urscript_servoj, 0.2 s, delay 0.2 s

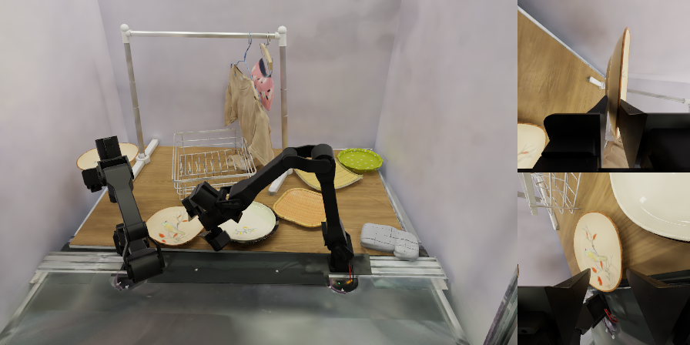R joints 87 103 59 -4 23 113, 93 136 66, 43 58 -69, -39 -57 -72, 53. L joints 29 19 35 -39 2 -89, 188 401 221, 82 41 -40, 36 18 92, 6. Camera -813 -78 822, 85 2 -52, 2 -100 0
servoj([1.5114, 1.7949, 1.0217, -0.0720, 0.4072, 1.9707]) # right
rq_move(98) # right
servoj([0.5044, 0.3324, 0.6080, -0.6883, 0.0340, -1.5615]) # left
rq_move(238) # left

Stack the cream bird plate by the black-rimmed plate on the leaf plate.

servoj([1.5139, 1.8131, 1.0081, -0.0420, 0.4081, 1.9650]) # right
rq_move(100) # right
rq_move(255) # left
